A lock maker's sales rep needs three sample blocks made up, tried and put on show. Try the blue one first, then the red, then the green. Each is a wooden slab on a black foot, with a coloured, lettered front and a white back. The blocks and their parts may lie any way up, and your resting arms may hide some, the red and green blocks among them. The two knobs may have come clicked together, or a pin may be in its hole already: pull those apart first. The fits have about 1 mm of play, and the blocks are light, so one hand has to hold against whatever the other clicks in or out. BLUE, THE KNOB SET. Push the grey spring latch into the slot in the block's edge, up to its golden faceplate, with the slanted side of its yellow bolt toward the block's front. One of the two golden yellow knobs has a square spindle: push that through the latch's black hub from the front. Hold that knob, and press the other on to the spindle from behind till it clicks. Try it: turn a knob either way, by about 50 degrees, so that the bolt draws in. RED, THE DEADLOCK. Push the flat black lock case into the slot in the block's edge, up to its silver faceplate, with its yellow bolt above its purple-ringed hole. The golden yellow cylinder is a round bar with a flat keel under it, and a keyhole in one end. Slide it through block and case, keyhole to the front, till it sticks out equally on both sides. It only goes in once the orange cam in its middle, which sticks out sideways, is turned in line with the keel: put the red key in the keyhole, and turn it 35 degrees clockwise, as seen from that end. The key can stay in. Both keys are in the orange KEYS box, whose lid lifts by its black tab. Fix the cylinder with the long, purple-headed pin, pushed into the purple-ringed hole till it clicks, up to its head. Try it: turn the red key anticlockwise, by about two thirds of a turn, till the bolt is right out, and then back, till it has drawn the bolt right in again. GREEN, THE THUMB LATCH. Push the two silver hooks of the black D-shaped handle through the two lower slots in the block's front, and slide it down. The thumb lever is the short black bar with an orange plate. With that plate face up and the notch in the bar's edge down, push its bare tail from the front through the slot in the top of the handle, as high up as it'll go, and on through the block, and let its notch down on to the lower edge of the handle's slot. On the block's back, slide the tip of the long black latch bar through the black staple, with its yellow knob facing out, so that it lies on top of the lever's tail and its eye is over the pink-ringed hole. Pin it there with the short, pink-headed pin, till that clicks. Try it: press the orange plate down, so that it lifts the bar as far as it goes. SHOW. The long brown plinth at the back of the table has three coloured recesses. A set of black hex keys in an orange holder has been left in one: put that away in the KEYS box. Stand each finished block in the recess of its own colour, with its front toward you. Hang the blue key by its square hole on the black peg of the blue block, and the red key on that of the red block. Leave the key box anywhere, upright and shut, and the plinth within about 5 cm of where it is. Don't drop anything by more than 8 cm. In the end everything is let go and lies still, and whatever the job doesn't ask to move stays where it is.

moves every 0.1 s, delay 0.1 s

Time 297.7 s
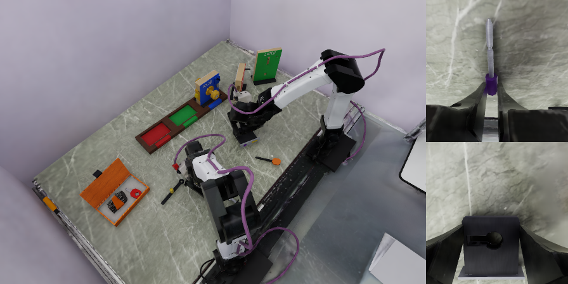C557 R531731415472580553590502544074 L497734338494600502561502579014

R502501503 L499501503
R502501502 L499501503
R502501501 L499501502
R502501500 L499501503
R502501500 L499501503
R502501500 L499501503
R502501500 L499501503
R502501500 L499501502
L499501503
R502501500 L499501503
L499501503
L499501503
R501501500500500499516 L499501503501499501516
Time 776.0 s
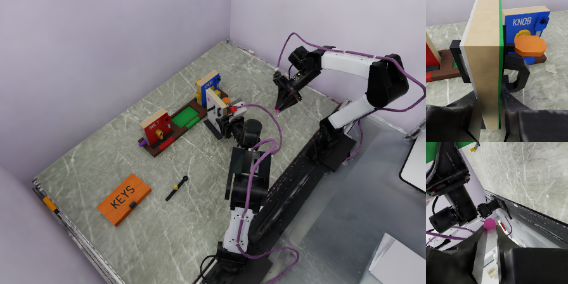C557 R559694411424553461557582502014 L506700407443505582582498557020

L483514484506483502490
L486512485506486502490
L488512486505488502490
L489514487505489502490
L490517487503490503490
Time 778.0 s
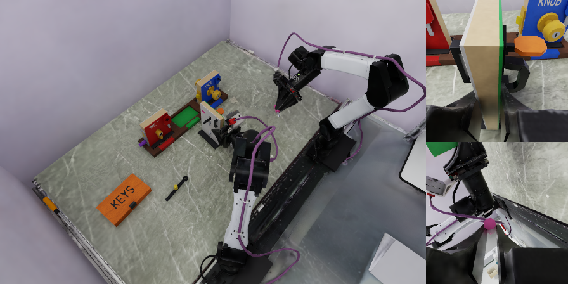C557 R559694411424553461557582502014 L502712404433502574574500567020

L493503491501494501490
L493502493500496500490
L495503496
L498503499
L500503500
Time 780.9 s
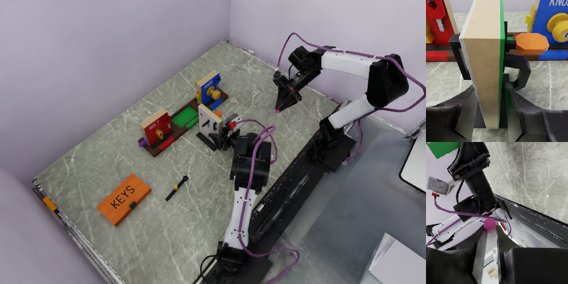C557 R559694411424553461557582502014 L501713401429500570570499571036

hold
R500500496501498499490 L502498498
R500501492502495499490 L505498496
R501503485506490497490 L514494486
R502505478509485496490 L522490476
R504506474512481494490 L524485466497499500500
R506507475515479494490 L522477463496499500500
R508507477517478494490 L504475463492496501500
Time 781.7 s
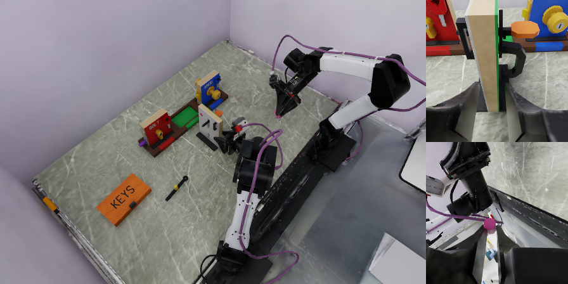C557 R559694404432556453557581515014 L507712396430501572572502570036

R511509478517478494490 L490481462487495502500
R513509479518478494490 L482492458481495503500
R514509481518478495490 L480500454477496504500
R511507489514484496490 L483508463480496504500
R511506493513486497490 L482512460480496504500
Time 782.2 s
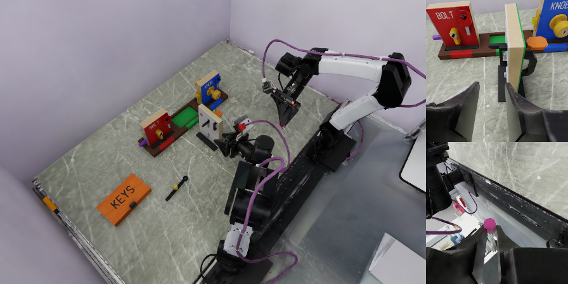C557 R562696393449567446551574543014 L505699384429507570570508571036

R511506494513487497490 L482516457479496504500
R511506492513485497490 L481515452478496504500
R512505491513485497490 L480510449480496504500
R512504493513485498490 L480511448481496504500
R512504494513485498490 L479517444479496504500
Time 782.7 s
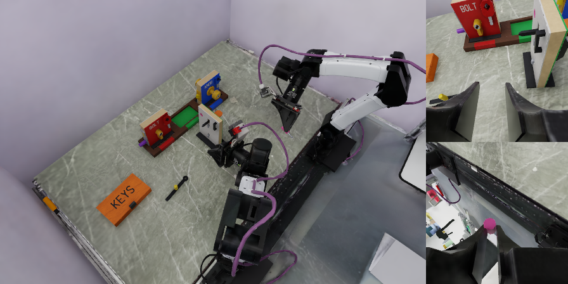C557 R565697388459573445543568559014 L500698371427516566568522570036

R513503494514483499490 L477521444478495503500
R513503495515482499490 L476522445479495502500
R512504496514484499490 L479524450480496501500
R514504497515482499490 L475532458482495495500
R515503497516481499490 L471537466485494490500
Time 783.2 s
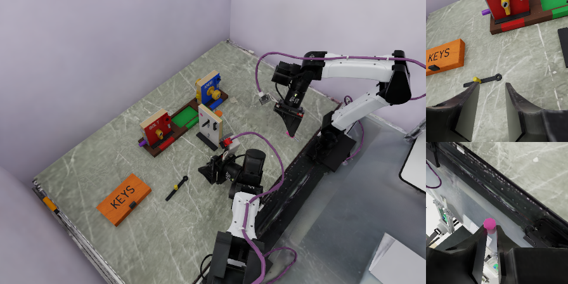C557 R569697383470579447529561574014 L491699354423525559564534569036

R510504498517478499490 L466542475490492483500
R505505501517477498490 L467545481494493478500
R494509506518478495490 L470542487499494475500
R486514509519478492490 L474540490503496474500
R480519510519478491490 L478537491506497475500
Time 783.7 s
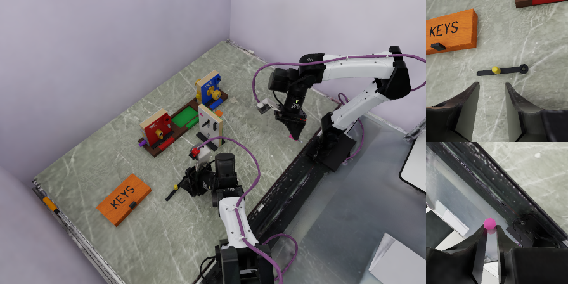C557 R570697379485587453507549587014 L475710345422544545559527576036

R479520510520478492490 L481534492509498476500
R479521509520477493490 L489526496509499480500
R478522507520477493490 L495519500509500484500
R478524506519476493490 L503513505506503490500
R479525505519476493490 L506510505504503493500
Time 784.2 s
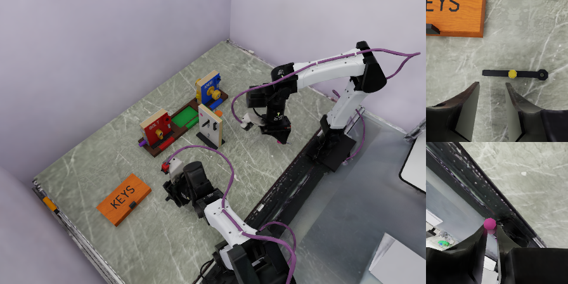C557 R561703378504594467486533593014 L465718340430557543557507582036

R480526504519476493490 L506509503502502496500
R480526502520475493490 L505509501501500497500
R480528500520475494490 L504509499
R482529500520475493490 L504509498
R484530500519475493490 L503507498
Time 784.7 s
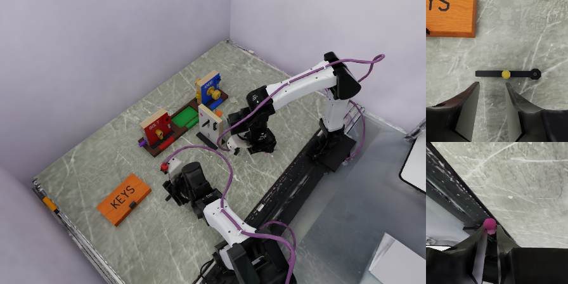C557 R552713374517598486461520590014 L466719342433558546558503581036

R484530499519475494490 L502504499
R487530500518476494490
R490528501517479495490
R493522504515483496490
R494519507513487497490
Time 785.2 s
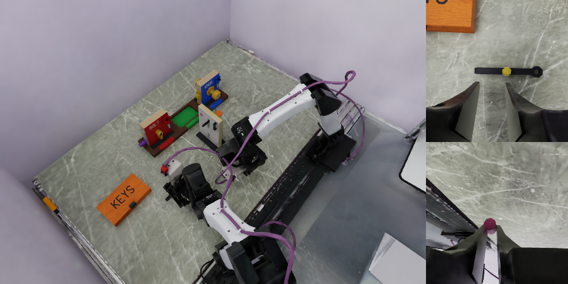C557 R546725369524597505440511579014 L466721341434559546558502582036

R495516509511490498490
R496515509509492498490
R497514508508493499490
R497513508507494499490
R497513507507495500490
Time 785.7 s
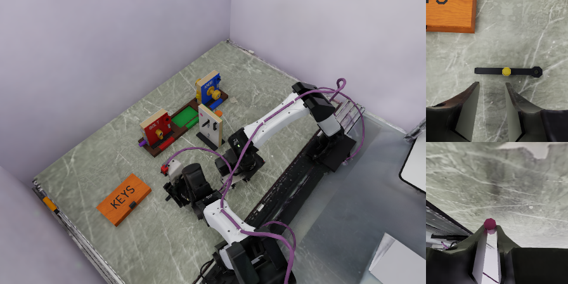C557 R545730368525596512434508575014 L466720341434559546558502582036

R499512508507495499490
R500512508507496499490
R501512509507496498490
R502512509507496498490
R503511510507496498490
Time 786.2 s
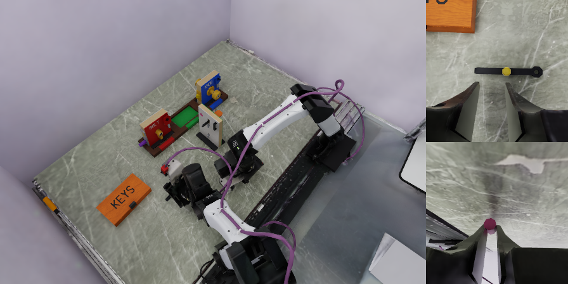C557 R544732368523596512433507574014 L466721341434559546558502582036

R504510510507496498490
R505509510507496497490
R506508511507496497490
R506508511507496496490
R506508511507496496490
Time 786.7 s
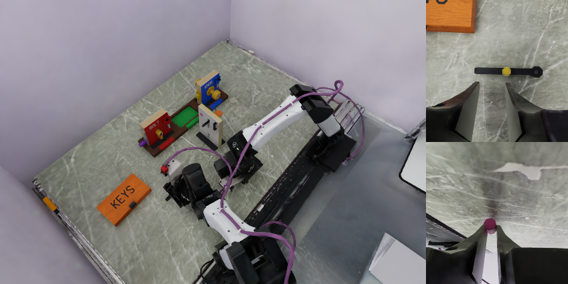C557 R543733368523597512433507574014 L466721341434559546558502582036

R506507510506497497490
R505504508505498497490
R504502505503499498490
R502501504
R502501502
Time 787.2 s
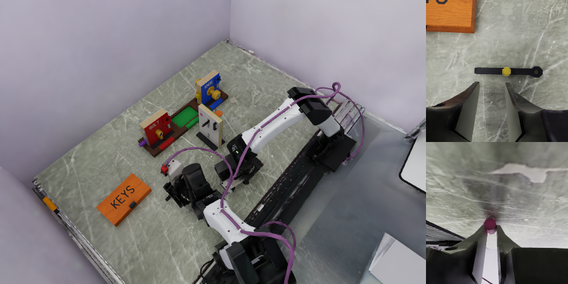C557 R544734370524595518431504572014 L466721341434559546558502582036

hold
hold
R500501500500500500517
R500501500500500500517
R500501500500500500515
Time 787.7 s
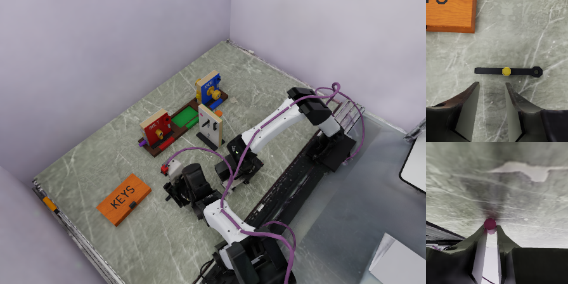C557 R545734371525595519431504572021 L466721341434559546558502582036

R498499499
R497498498
R498499498
R498499498
R497499498
R498499498
R498499498
R498499499
R498499499
R498499499
R498499499
R498499499
R498499499
R498499499
R499498499
R499498499
R499498499
R498496498
R497493497
R491485495499501503500
R486477493499501505500
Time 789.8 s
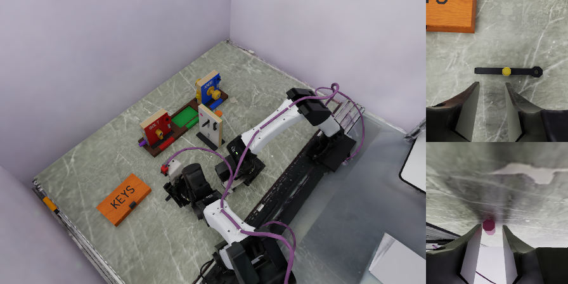C557 R545735371526595519431504572030 L466721341434559546558502582036

R482471500500502510500
R484468509502502514500
R487468519504504519515
R486470524505505524515
R486473528505506526511
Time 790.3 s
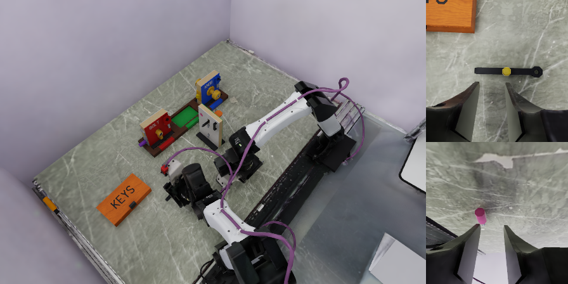C557 R539727370510598518431494572039 L466721341434559546558502582036

R483477529505507527500
R482479529505508528500 L510499507500501500500
R482478528505509529500 L519498514500502501500
R484477529505510530500 L518498513
R484475529505510530500 L508498507
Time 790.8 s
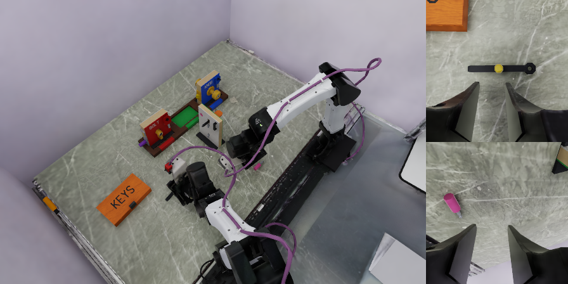C557 R536719380483596522440472575044 L471721344435559548561503579036

R485475529504511531500 L498496501501496500500
R486474529504512531500 L495495500501496501500
R488475530504513530500 L496495501501497500500
R490474530504514530500 L496494501
R492474531503515530500 L497495502
